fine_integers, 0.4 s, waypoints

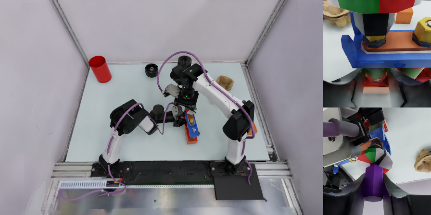R 269 -110 204, 5 0 -100, 95 -30 5, 26. L 273 -102 70, 14 -99 -6, -99 -14 -3, 36. Camera -183 30 969, 51 1 -86, 0 -100 -2
26879,-10971,20381,25102,18440,675,2592,27328,-10204,6974,13487,-12021,12990,3566

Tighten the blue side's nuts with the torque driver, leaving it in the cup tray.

26684,-10093,19691,30494,7603,320,1276,27328,-10204,6974,13487,-12021,12990,2046
